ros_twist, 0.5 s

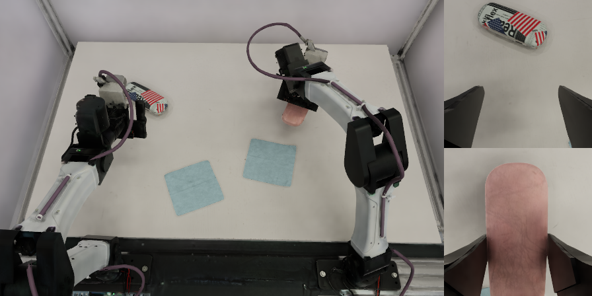R 468 -188 91, 57 -30 -76, -42 -91 5, 62. L 356 285 155, 89 -9 -45, -10 -99 0, 85. Camera -176 17 938, 49 2 -87, 3 -100 -1

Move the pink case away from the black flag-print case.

right_twist: {linear: {x: 0.033, y: -0.132, z: -0.032}, angular: {x: 0.00, y: -0.01, z: 0.01}}
right_gripper: {position: 0.052}
left_twist: {linear: {x: 0.000, y: 0.000, z: 0.000}, angular: {x: 0.00, y: 0.00, z: 0.00}}
left_gripper: {position: 0.085}
